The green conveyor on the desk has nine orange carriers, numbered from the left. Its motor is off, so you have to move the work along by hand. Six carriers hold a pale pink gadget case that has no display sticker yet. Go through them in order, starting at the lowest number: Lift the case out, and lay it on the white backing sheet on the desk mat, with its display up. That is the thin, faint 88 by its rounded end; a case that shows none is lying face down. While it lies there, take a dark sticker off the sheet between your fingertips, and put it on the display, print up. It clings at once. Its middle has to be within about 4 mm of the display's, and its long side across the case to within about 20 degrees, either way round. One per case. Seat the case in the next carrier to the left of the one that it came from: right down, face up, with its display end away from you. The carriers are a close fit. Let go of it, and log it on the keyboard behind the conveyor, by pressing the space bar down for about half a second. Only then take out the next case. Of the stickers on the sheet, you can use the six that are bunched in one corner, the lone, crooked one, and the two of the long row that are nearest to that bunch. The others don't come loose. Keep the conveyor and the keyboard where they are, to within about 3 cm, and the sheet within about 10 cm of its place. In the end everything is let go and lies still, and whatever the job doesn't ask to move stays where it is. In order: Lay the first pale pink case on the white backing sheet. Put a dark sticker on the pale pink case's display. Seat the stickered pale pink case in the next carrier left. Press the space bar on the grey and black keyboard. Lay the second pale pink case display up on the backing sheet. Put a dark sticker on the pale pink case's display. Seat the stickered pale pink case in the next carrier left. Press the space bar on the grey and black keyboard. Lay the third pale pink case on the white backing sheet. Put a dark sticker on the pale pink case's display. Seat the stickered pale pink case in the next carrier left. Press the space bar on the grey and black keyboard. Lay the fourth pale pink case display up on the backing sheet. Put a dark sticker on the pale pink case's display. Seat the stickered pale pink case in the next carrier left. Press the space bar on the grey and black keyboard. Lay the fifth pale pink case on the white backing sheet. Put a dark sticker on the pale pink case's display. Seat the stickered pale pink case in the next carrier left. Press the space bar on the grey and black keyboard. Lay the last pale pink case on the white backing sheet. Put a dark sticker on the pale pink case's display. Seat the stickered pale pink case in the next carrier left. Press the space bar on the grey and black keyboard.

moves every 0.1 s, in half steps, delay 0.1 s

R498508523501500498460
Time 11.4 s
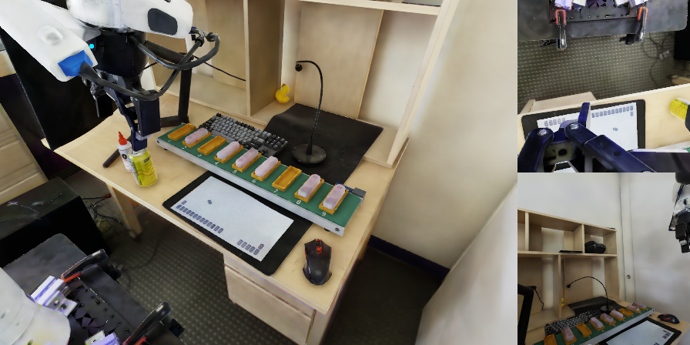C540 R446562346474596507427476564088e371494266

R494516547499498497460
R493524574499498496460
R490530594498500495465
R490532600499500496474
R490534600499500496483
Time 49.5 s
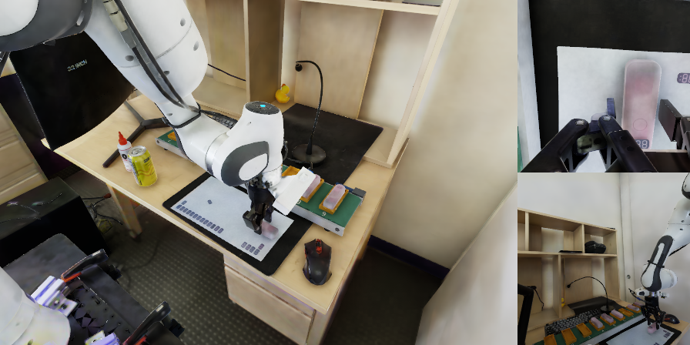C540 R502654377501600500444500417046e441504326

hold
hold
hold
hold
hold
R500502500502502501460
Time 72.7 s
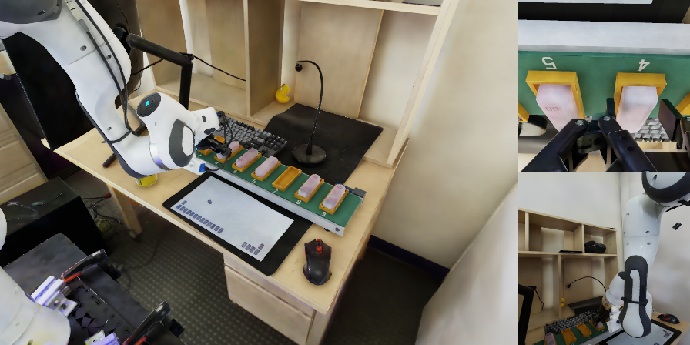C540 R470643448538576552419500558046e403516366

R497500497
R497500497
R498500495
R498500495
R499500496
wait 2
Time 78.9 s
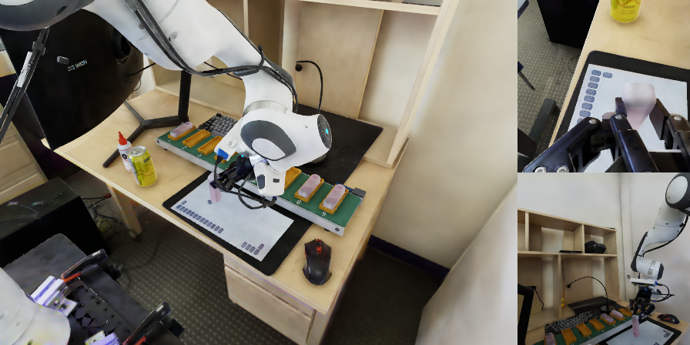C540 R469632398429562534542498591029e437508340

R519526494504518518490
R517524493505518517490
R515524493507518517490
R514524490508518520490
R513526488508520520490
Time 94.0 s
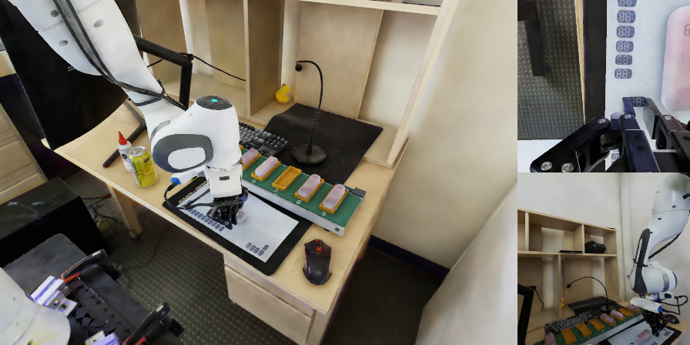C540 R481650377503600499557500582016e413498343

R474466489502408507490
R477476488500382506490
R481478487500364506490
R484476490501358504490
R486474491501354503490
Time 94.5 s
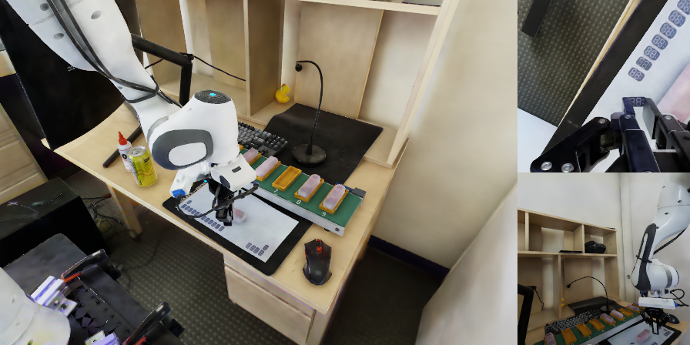C540 R479649377501600499490501599016e414496339

R487474493503352503490
R489474494503352503490
R492474493502352501490
R493474491502352501490
R493472491503350499490
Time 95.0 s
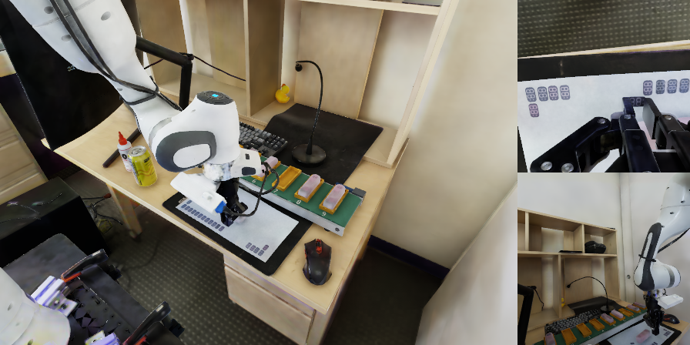C540 R478649377499600499413500550016e418495335

R494472492503350499490
R495472490503350499490
R495472490501366498490
R495472490501382496490
R490474509501408496490
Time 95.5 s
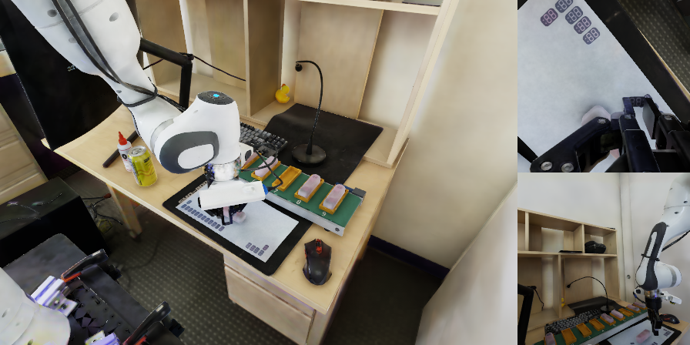C540 R478649377499600500407499463016e421495332

R483474530501428496490
R478474552501438496490
R480476563501442496490
R491476550499456496490
R497480544499462497490
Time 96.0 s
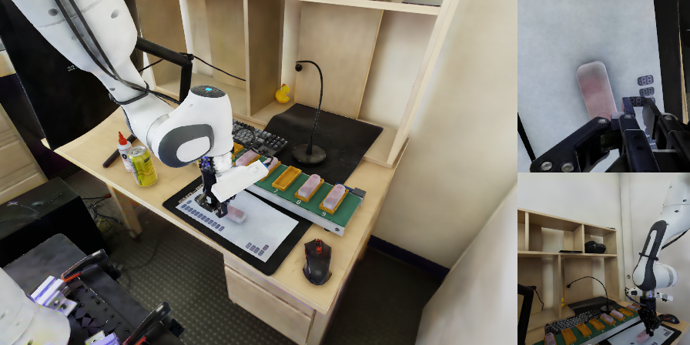C540 R473648386499600501428500430016e421495333

R500486536497466497490
R499488534496468499490
R501488528496474499490
R500490523496480499490
R504490518494486498490
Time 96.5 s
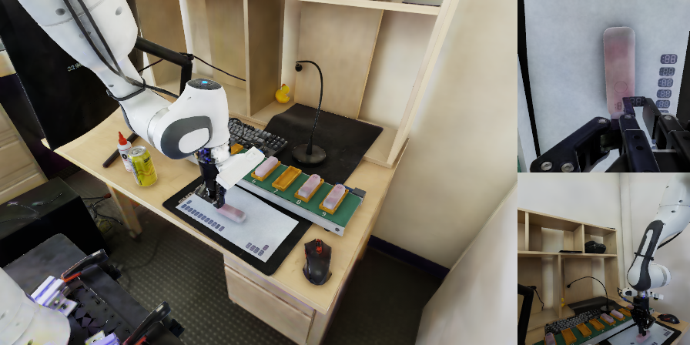C540 R471648393499600502441501419016e421496334

R503492516494488498490
R505490510495490496490
R505492510497492497490
R504492512497494497490
R504492514497496497490
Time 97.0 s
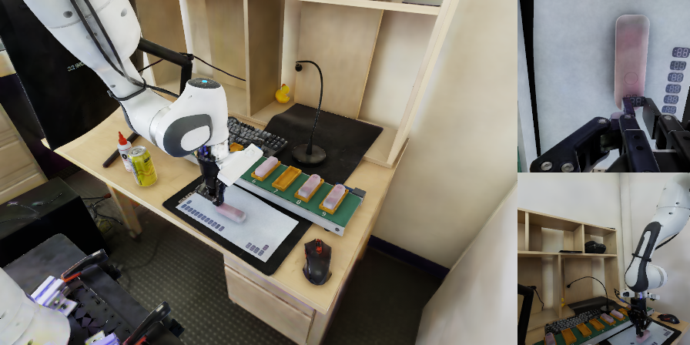C540 R470649395499600501444500417016e422497336

R507490511
R506490506
R508488503
R508486503
R508484503
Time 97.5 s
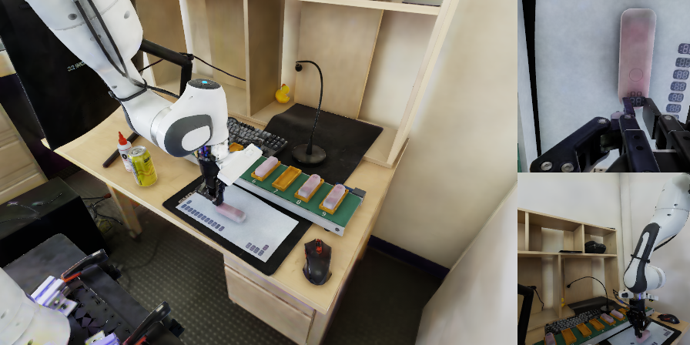C540 R470650396498600501444500417016e422498337

R508484503
R506486500
R505488498
R502490494
R500490494
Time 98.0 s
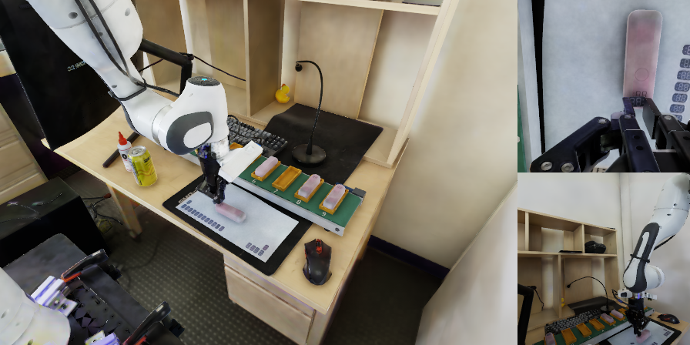C540 R471649397500600500445500416016e422497337

R500492494
R499494496
R497498497
R497500497
R495502496
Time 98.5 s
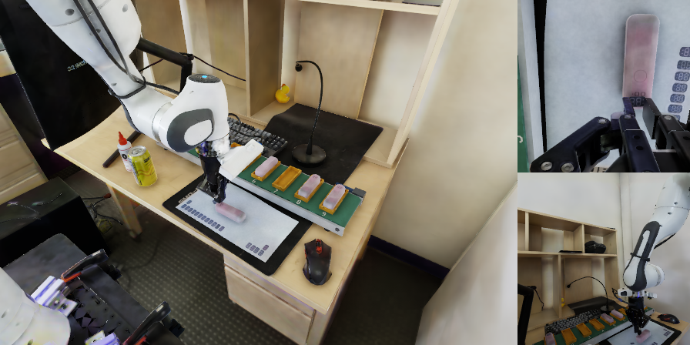C540 R471648397500600500445500416016e421497337

R497502497
R497502497
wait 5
R500504500
R499512497
R499516497
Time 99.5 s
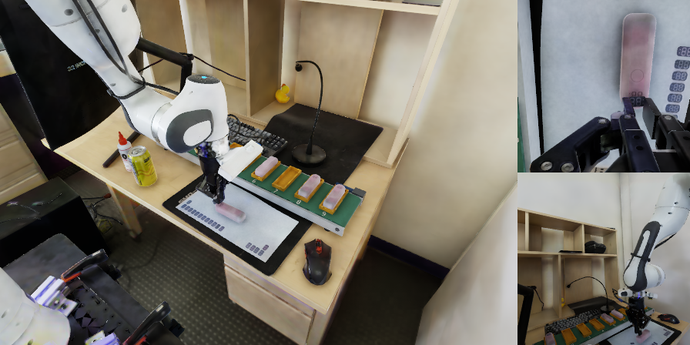C540 R471648396500600500445499416016e421497337

R500514500
R503512503
R506510506
R506510506
R506510506
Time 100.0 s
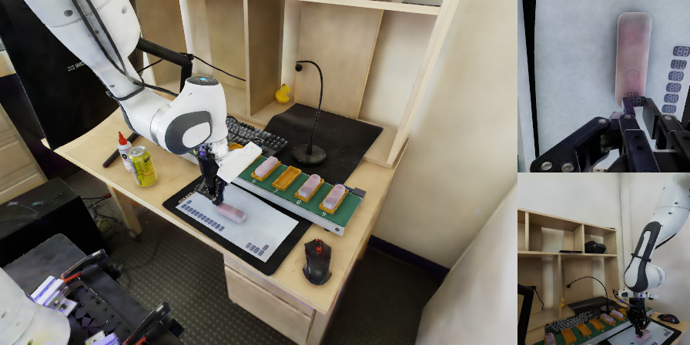C540 R470649396500600500445500416016e421497337

R505510504
R503508503
R503506503
hold
hold
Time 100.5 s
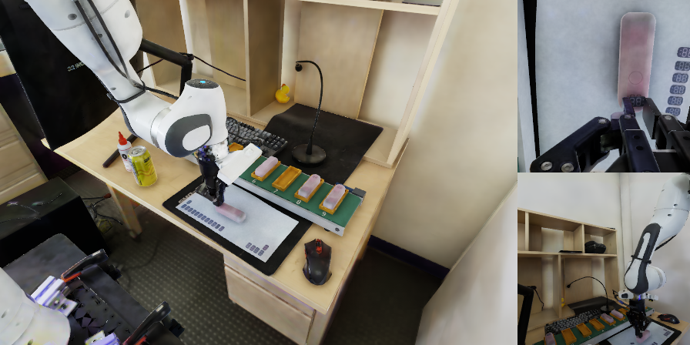C540 R470650396500600500445500416016e422498337

R503498503
R503498503
R503500503
R501504503
R502508501
R500512500
R500510500
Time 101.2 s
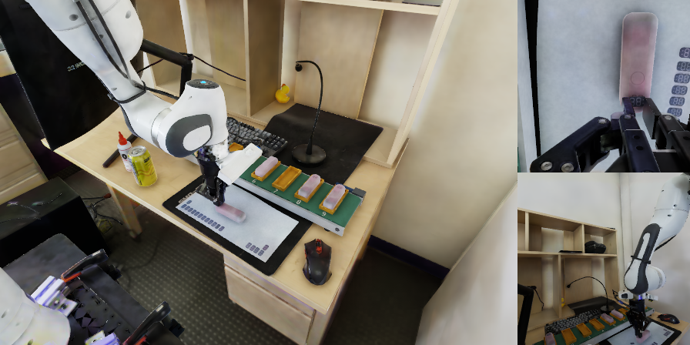C540 R471650396500600500445500416016e422498338

R502506501
R502504501
R502504501
R500504500
R500504500
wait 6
R500500500500500500530
R500496500500500500530
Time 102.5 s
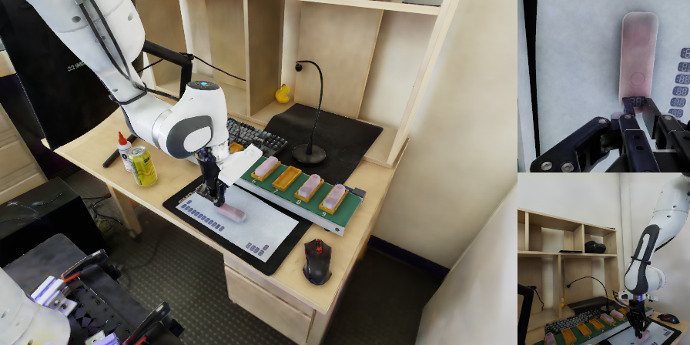C540 R471651396500600500445500416016e423498338

R500494500500500500530
R500488500500500500521
R515486493500500500512
R529484485
R527484482
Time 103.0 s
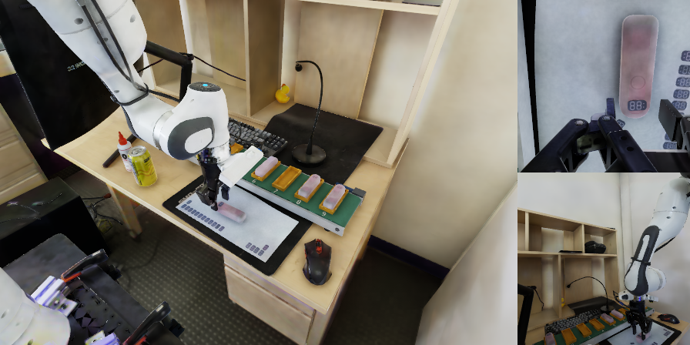C540 R472651396500600500444500417046e423499338

R530488481
R526490481
R523492483
R515492488
R509498493
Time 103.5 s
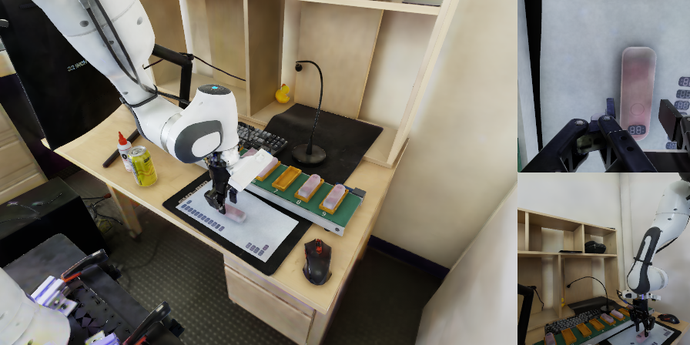C540 R478652392501600500444501417046e426499337

R504502495
R503504499
R503506499
R502506501
R502506501
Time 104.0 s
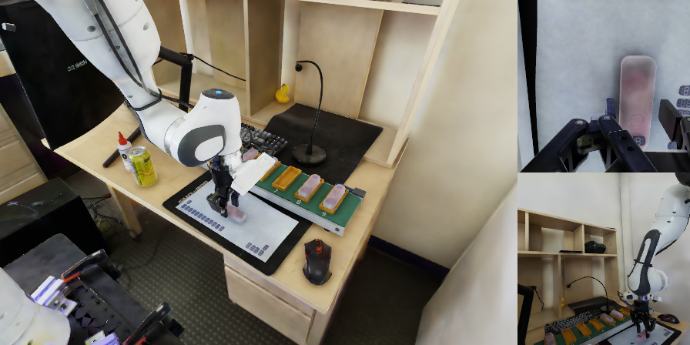C540 R479654391500600500444500417046e427500338

hold
R501496503
R501492503
R501488503
R501488503
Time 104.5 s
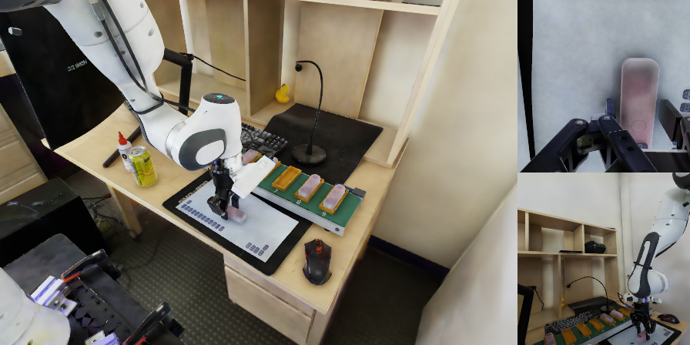C540 R479656391500600500444500417046e428502339

R499488502
R500488500
R498488499
R496490499
R497490497
R495492496
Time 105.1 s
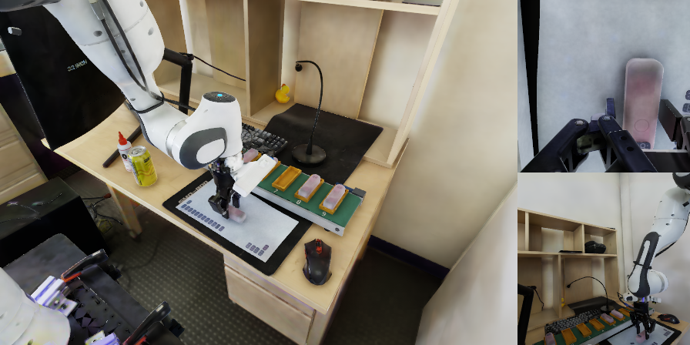C540 R479655392500600500445501416046e428501339

R493494495
R494498494
R492500493
R492500493
R494500494
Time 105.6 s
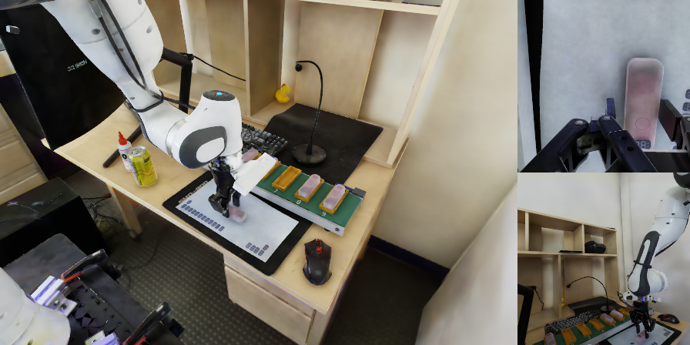C540 R479655392500600500445501416046e427501338

R497498497
hold
hold
hold
R500502500500500500460
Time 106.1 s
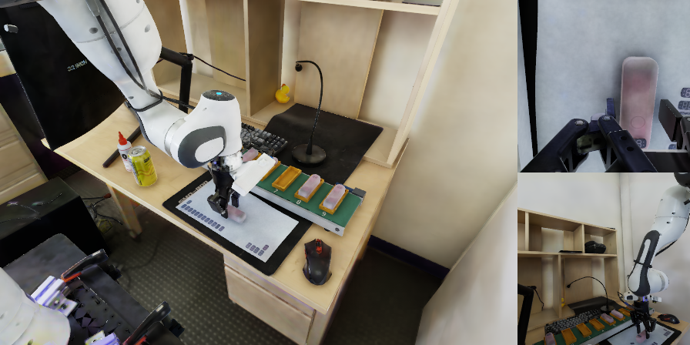C540 R479654391500600500445500417046e427501338

R500502500500500500460
R500502500500500500460
R500502500500500500466
R500502500500500500470
R500502500500500500470
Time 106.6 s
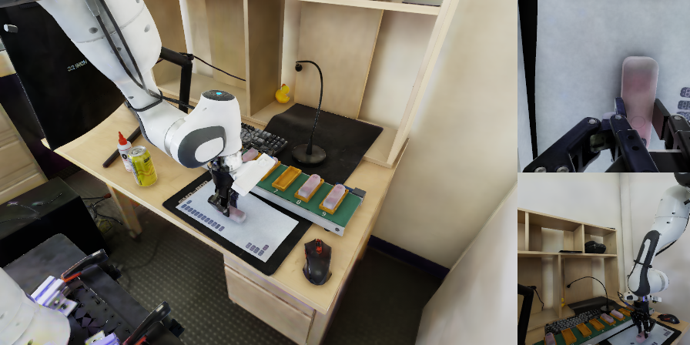C540 R479654391500600500445500417029e427500338

R500502500500500500470
R500502500
R500502500
R500502500
R500502500
R500488506500504500490
R498474512500508500490
R491458533500522500490
R486446552500538500490
R484438571500548500490
R483436579500554500490
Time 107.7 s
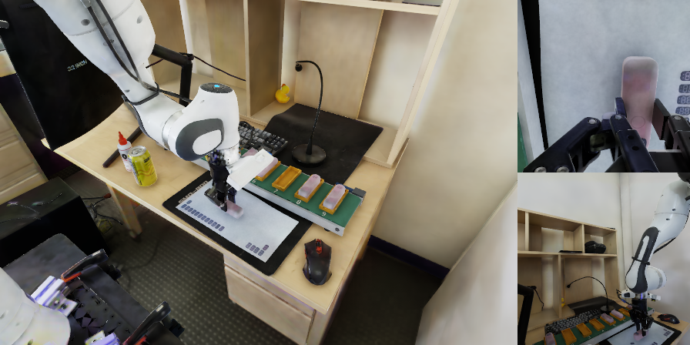C540 R476649396500600500434500425029e424499338

R486438582500558500490
R489442581500560500490
R489450581498560499490
R489456581498560499490
R485466584498560499490
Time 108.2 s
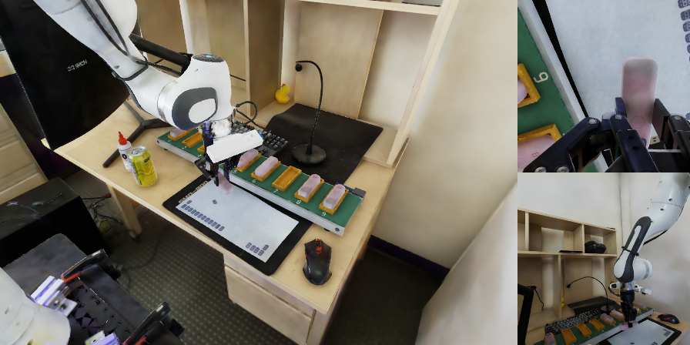C540 R471639410499600500413500452029e418497339

R485472586498560499490
R485482590498560499490
R486492595498560499490
R487500597498560499490
R489506598498560499490
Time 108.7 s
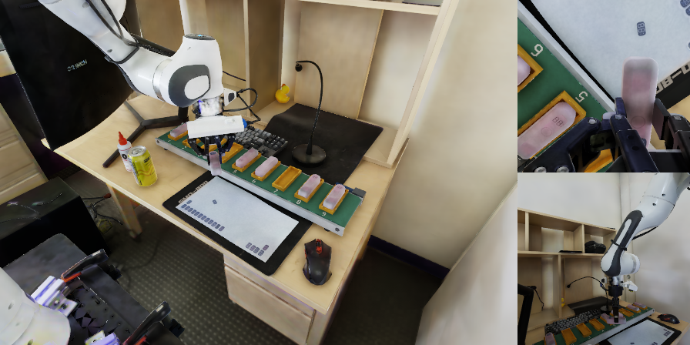C540 R465633425499600501401499485029e414498344

R488506600496560499490
R490506600496560499490
R490506602496560499490
R490506602496560499490
R490506602496562499490
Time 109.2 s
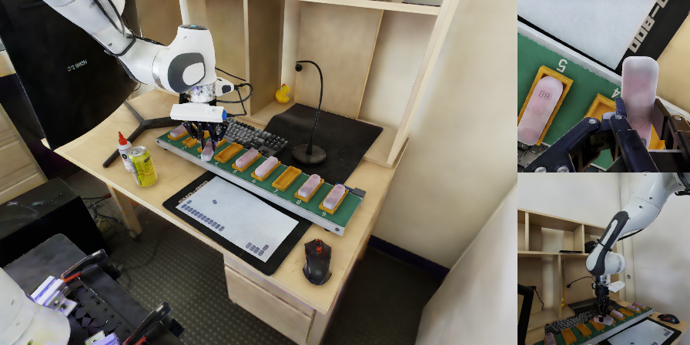C540 R459632441499600501402499520029e412503352

R490506602496562499490
R492508601497560497490
R495510600497556497490
R507528589497544497490
R520542575497532497490
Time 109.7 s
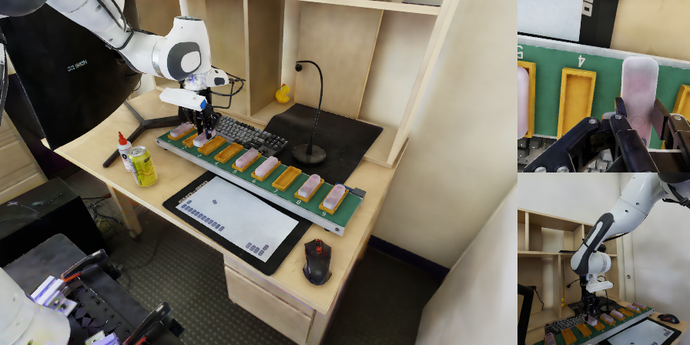C540 R454631457499600501414499551029e410510360

R528544554496520499490
R531548538496514499490
R529544531498510499490
R523534525498508499490
R521532520498506499490
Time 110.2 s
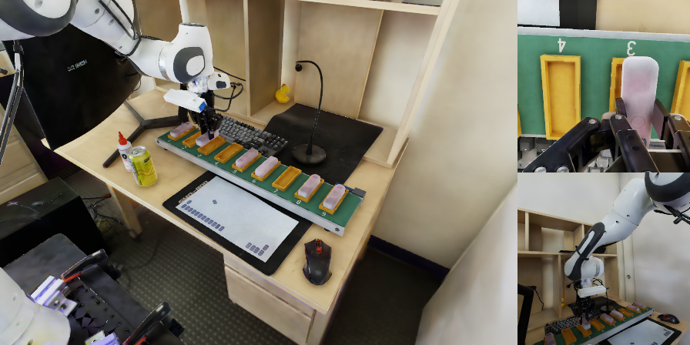C540 R456638462499600500417499556029e410517365

R517530517499506497490
R516526514498506499490
R515526512501506498490
R515528512501506498490
R515530512501506498490
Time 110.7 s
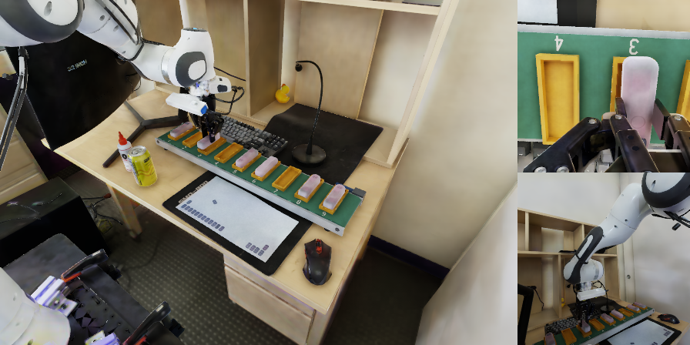C540 R456640462499600499417500556029e410520367

R515532512501506498490
R514526513503506499490
R516522516503506499490
R517516519503506497490
R517516519503506497490
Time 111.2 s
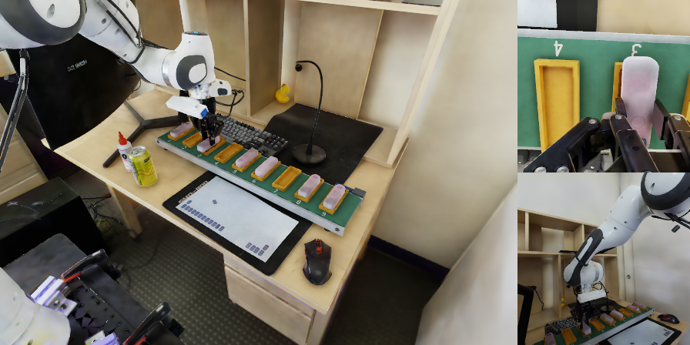C540 R456642462499600498417500556029e411521368

R517516519503506497490
R517516519503506497490
R514516515503506499490
R511516512
R507514509
R504514506
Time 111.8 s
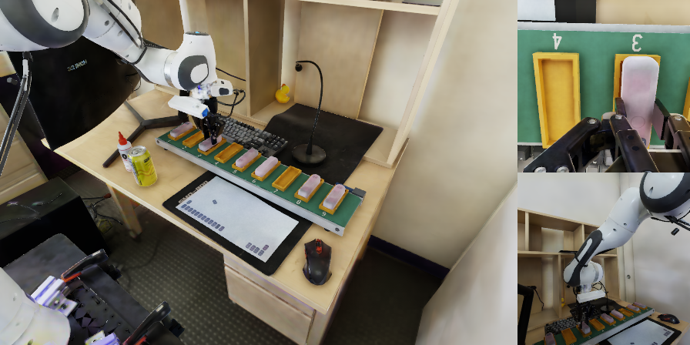C540 R457643464500600499419500558029e411522368

R501510503
hold
hold
hold
hold
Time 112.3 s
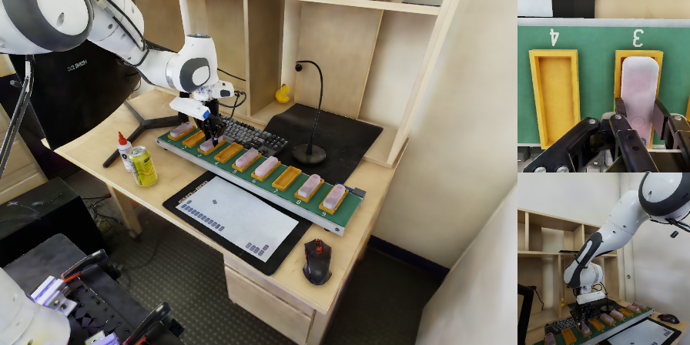C540 R458644464500600500419500559030e412523369

R499498497500498500516
R499496497500498500516
R499494497501498498516
R501492498499498497510
R503470497501500496500
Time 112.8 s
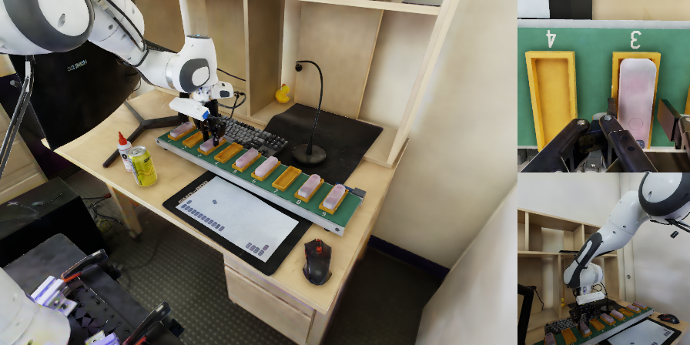C540 R457645464499600500419499559045e412523369

R505450498504500495500
R509432503513500488500
R513418507521502482500
R519432517525502477500
R524452523526504475500
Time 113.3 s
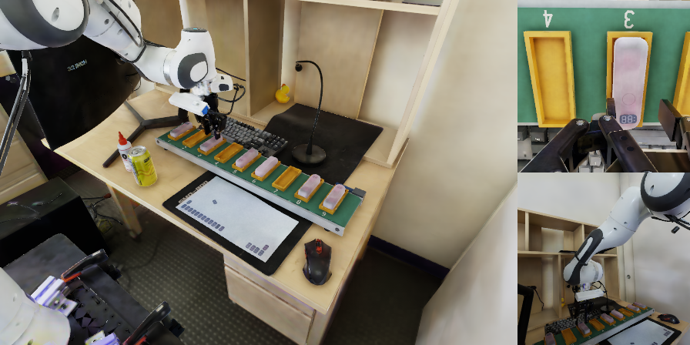C540 R459637470505599510420498560045e411521368

R534474535528504474500
R542486549530504470500
R538492537523504476500
R537506539521504478500
R538518543519502477500
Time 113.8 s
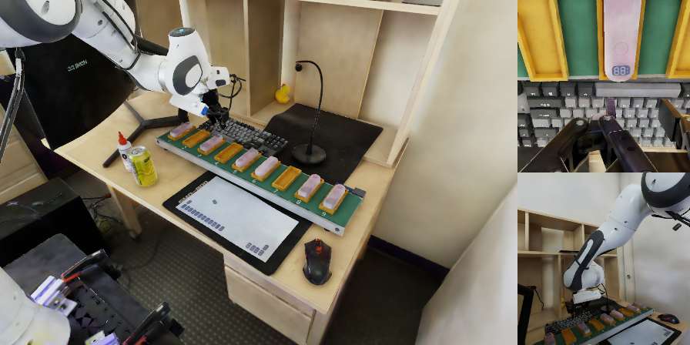C540 R464636480518594527421497561045e409521369

R538536537513502481500
R534552531507500486500
R529552525504500489500
R526546522503500491500
R524534517503500492500
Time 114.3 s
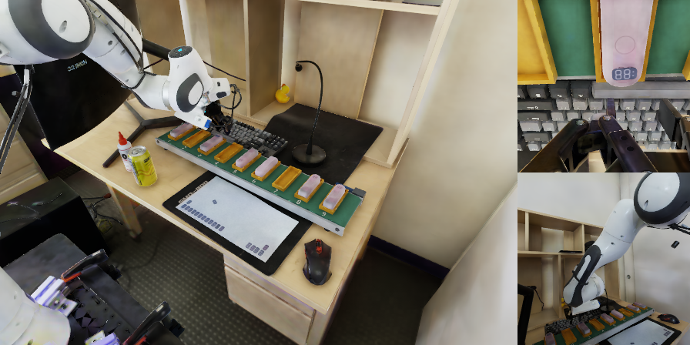C540 R467647484524592532422499562045e409529373

R521524512502500494500
R519512511
R518506508
R516504508
R515510505
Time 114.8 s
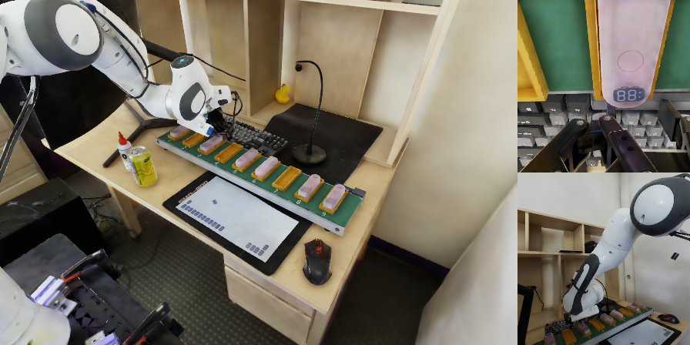C540 R468651485525591533422499562045e410533375

R514510503
R514510503
R513510500
R513510500
R513506500
R513500500
R510472497
R507442492
R501412485
R494388475
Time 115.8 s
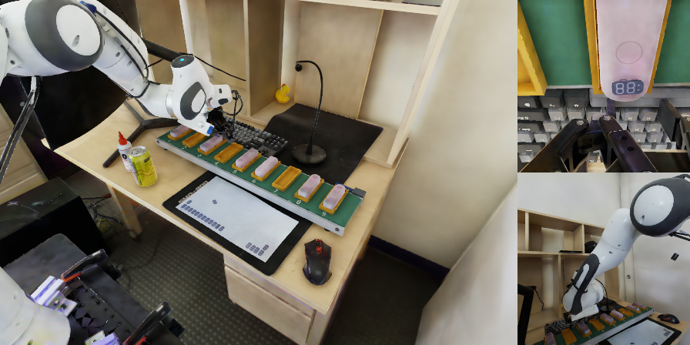C540 R468648487525591534422498562045e409532374

R492406468
R492436461494500498500
R495464460492500497500
R499482461492500497500
R500486464492500497500
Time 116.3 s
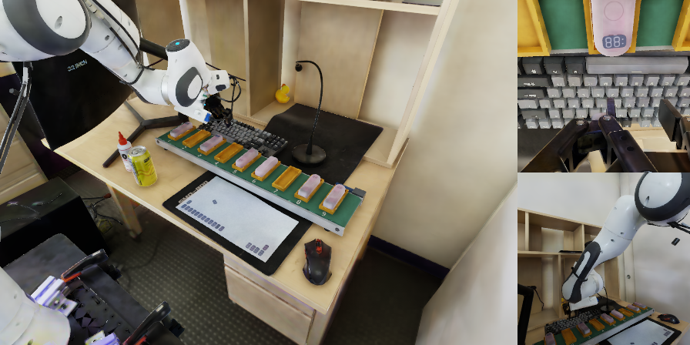C540 R467638487525590536422497562045e408526371

R502482469492500497500
R500480477
R498482482
R497490490
R498498495
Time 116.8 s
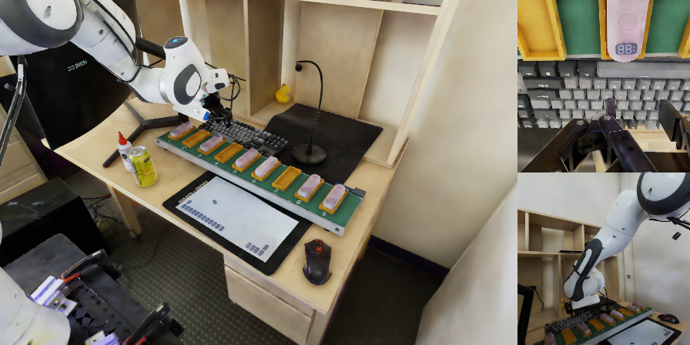C540 R468636483526591533421500562045e407523370

R500504500
R501506503
R502506505
R502504507
R502504507
R502504507
R502502507
R502502507
R502502507
R502502507
R502502507
R502502507
R502500507
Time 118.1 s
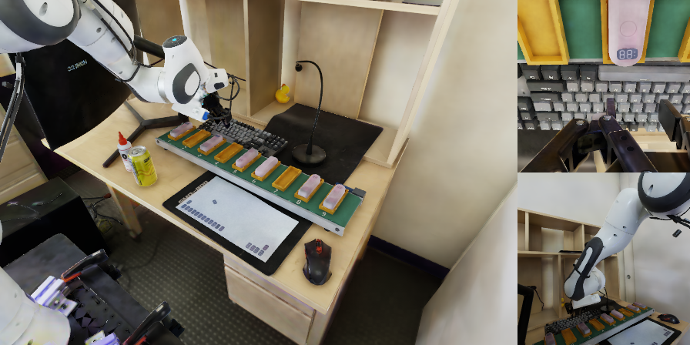C540 R467636482526591533422500562045e406522370

R502500505
hold
hold
hold
R511498481497500503500
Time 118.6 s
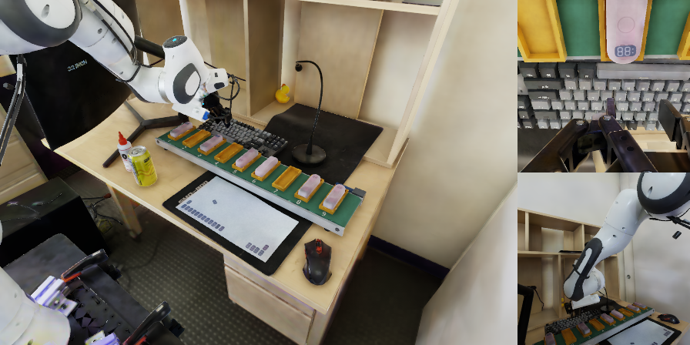C540 R468636483526591533422500562045e407523370

R522498461491500507500
R533496435485498512500
R540492416481496517500
R533484416481494517500
R527480410481492519500
R520480407480492521500
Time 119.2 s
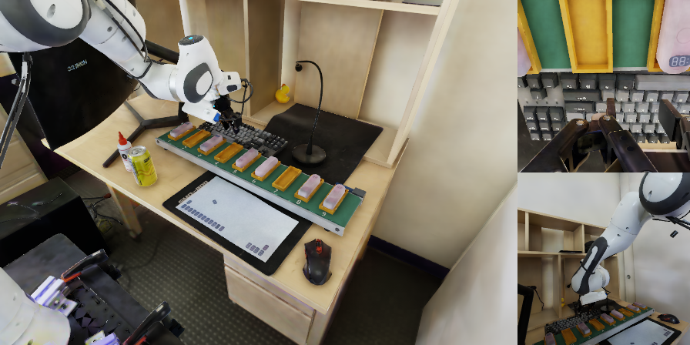C540 R478637471522595523422503563045e413521367

R515482402479492522500
R501484424487494519500
R501486424486494521500
R501488420486492523500
R505488413483492524500
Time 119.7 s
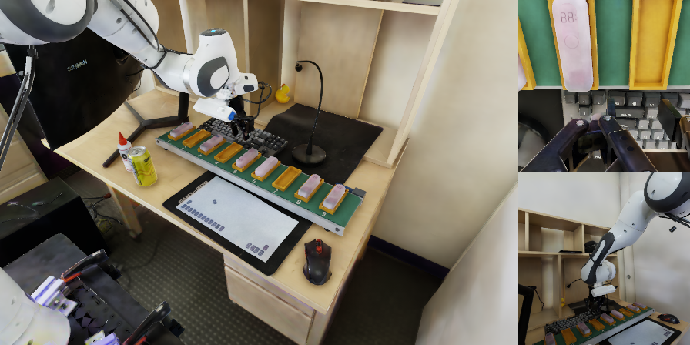C540 R485636458513598511421504562045e419518363

R512484411483494524500
R512482417486494523500
R501484443492494518500
R492498463495494515500
R485512476497494516500
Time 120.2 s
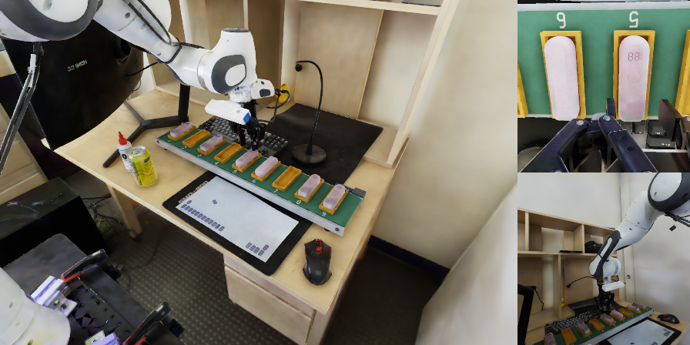C540 R492636443506600500421504561045e423516359

R479512486500494513500
R480520495500496511500
R481526500503496510500
R480528503503496510500
R482522504506496508500
